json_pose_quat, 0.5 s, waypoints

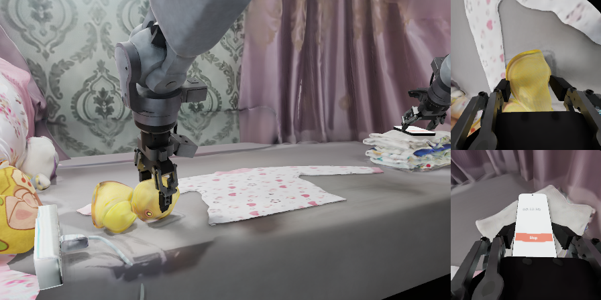R 459 -239 103, 66 -41 -63, -53 -85 0, 70. L 391 616 33, 38 -4 -92, -90 -25 -36, 67. Camera -248 770 263, 88 -43 -20, -44 -90 -1
{"right": {"position": [0.459, -0.239, 0.103], "rotation": [0.119, 0.867, -0.248, 0.416], "gripper": 0.070}, "left": {"position": [0.391, 0.616, 0.033], "rotation": [0.102, -0.772, 0.606, -0.165], "gripper": 0.067}}

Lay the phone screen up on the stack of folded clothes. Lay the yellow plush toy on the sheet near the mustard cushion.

{"right": {"position": [0.458, -0.240, 0.100], "rotation": [0.120, 0.868, -0.248, 0.413], "gripper": 0.036}, "left": {"position": [0.391, 0.615, 0.033], "gripper": 0.034}}
